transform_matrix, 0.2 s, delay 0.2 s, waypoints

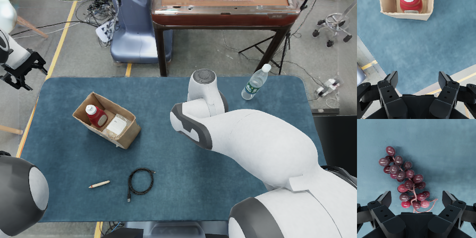R 593 -73 74, -2 0 -100, -99 -13 2, 85. L 627 535 286, 3 5 -100, -90 43 0, 68. Camera 252 -17 883, 39 2 -92, 6 -100 0
right matrix: 0.133 -0.991 -0.022 0.593 -0.991 -0.133 0.003 -0.073 -0.006 0.021 -1.000 0.074; gripper: 0.085
left matrix: -0.434 -0.900 0.025 0.627 -0.899 0.435 0.055 0.535 -0.060 0.001 -0.998 0.286; gripper: 0.068

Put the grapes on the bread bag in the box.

right matrix: 0.124 -0.992 -0.004 0.599 -0.992 -0.124 -0.001 -0.073 0.001 0.004 -1.000 0.038
left matrix: -0.438 -0.899 0.024 0.626 -0.897 0.439 0.055 0.535 -0.060 0.002 -0.998 0.286
